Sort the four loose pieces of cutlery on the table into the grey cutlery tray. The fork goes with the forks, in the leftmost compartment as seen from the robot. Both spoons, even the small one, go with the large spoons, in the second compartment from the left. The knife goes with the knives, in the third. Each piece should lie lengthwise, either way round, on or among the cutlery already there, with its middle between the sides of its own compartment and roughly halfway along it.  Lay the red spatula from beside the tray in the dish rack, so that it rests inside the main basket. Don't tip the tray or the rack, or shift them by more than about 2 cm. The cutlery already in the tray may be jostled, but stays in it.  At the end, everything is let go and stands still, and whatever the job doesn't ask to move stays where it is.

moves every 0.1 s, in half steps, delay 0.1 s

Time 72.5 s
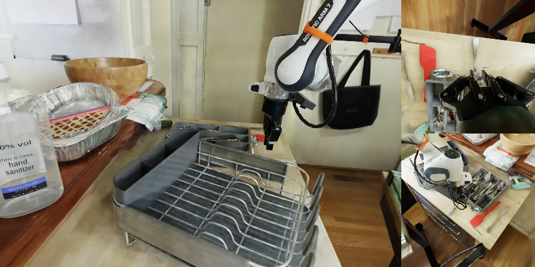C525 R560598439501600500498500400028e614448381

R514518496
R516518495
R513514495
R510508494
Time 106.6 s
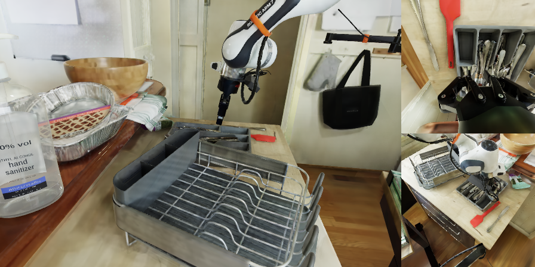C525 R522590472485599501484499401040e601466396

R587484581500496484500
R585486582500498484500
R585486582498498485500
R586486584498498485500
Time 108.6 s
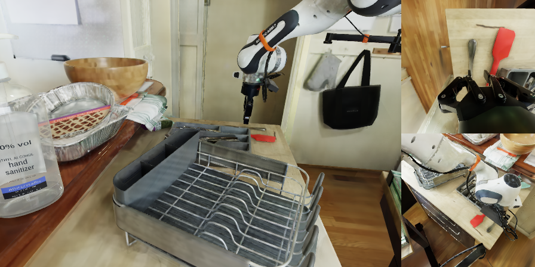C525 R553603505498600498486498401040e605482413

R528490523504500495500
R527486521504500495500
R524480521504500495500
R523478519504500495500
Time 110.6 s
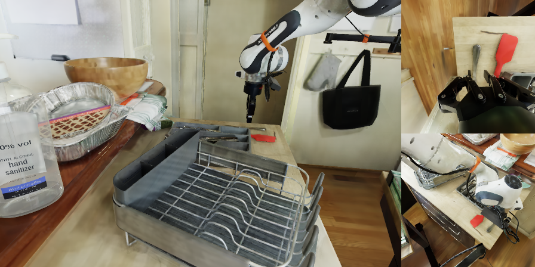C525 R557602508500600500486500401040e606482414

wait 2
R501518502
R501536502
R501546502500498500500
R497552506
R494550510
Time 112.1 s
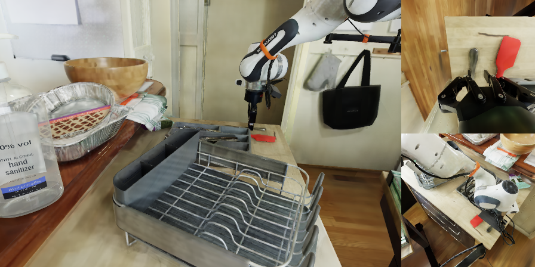C525 R559610505502600497486497401040e605485415

R483518526505498504500
R483518526505498504500
R485516523505498504500
R490512515504498502460
R495506508502498503460
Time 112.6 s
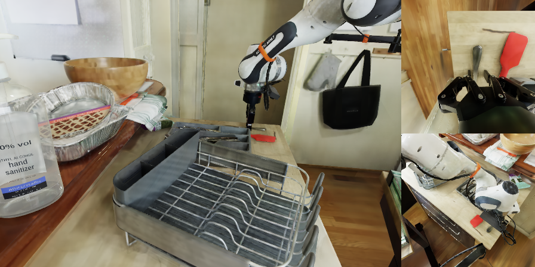C525 R557611507501600499487499401039e605487415

R499504503499498503463
R501506495498498501472
R502502492497498499481
R502496492497498499481
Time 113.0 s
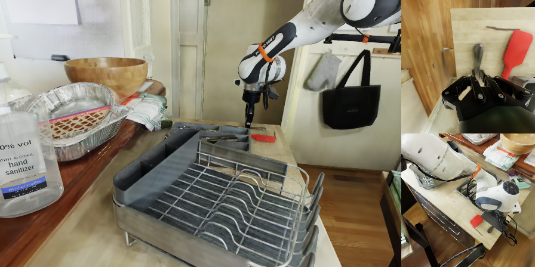C525 R557611509500600501486501401019e605488416

R502486492497498499481
R502476492
R502440492
R504404491
R506364490497502499490
R510336482495506499490
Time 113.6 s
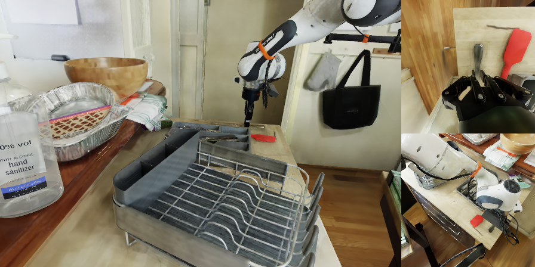C525 R555607510499600502487501401019e605486415

R516366479495506499490
R520408474495506496490
R523454472495506496490
R524482470494506494490
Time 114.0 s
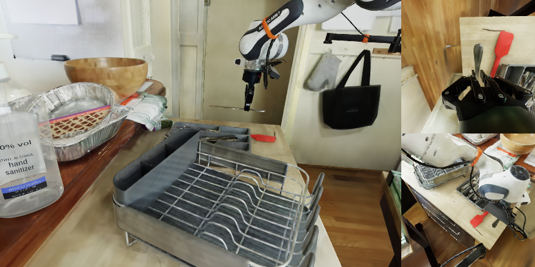C525 R554590512497600502486501401019e608479413

R523490472494504494490
R521486476494504494490
R518480480497504495490
R514478485
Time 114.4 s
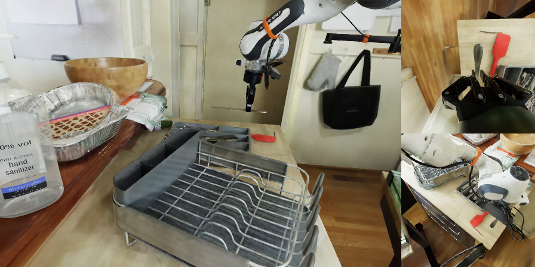C525 R555591510499600500485500401019e608478412

R509482488
R504490491
R500500496
R497506499
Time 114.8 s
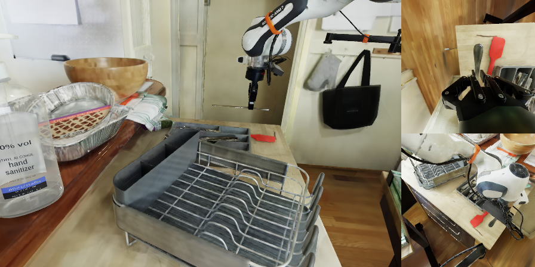C525 R557587508500600499484499401019e609475410

R498508504
R497506506
R498504508
R496504509
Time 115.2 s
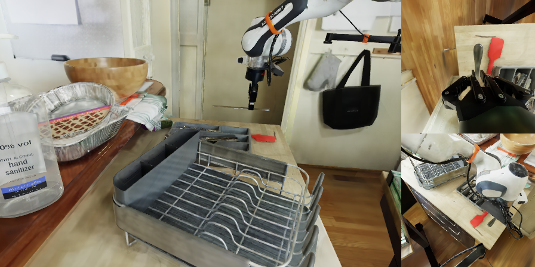C525 R557588507501600499484499401019e608475410

R495504508
R495504508
R495504508
R495504508
R476500484
R458498460
R443494438
R438492423
R442488413
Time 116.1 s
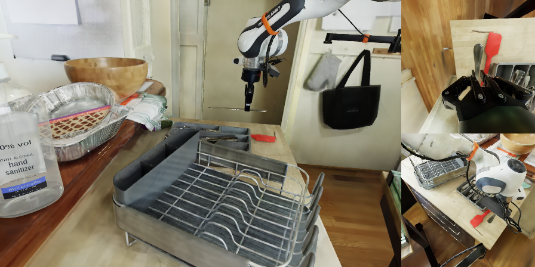C525 R553588504501600499484499401019e606475409

R449482409
R455480408
R457482407
R457484407
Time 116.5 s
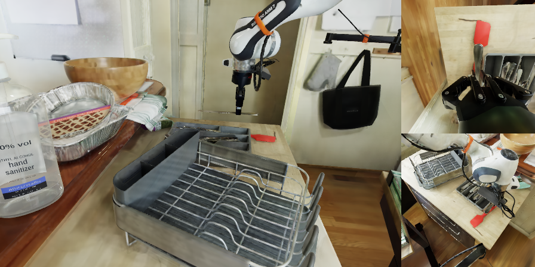C525 R541588492501600500484500401019e602472403

R456490405
R455494404
R456498405
R454504406
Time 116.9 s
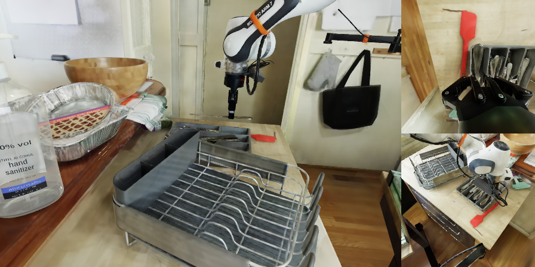C525 R532588480501600500484500401019e600469398

R456508410
R459510415
R473534435
R486556453
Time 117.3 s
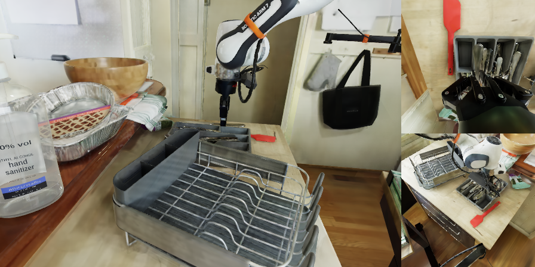C525 R524591469501600500484500401019e597468394

R498548473
R503544489
R502536496
R501524497
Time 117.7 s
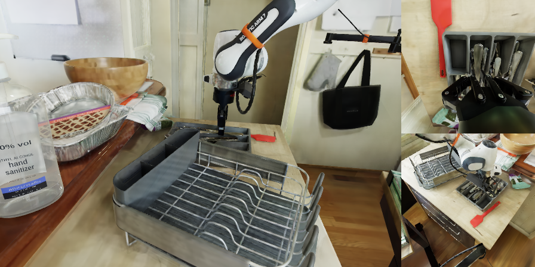C525 R523598464502600500484500401019e595470394

R500518496
R498510497499500503514
R498504497499500503511
R498500497499500503511
